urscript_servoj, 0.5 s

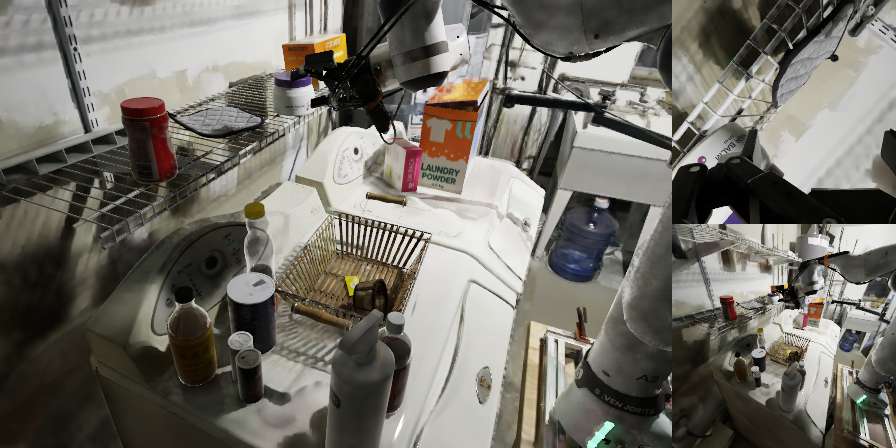R joints -14 -2 1 -113 89 159 -44, 707 -152 398, 92 15 -35, 18 65 74, 84. Camera 266 665 639, 33 -78 -52, -91 -41 4
servoj([-0.2521, -0.0330, 0.0176, -1.9774, 1.5453, 2.7791, -0.7623])
rq_move(0)

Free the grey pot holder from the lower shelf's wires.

halt
